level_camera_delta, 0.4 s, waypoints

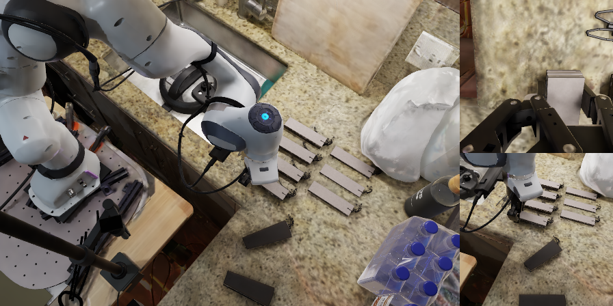R 71 992 372, -1 100 1, 59 0 81, 35. Camera 1157, 0 91 41, 100 0 0

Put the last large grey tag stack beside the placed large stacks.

R505501500500500500466
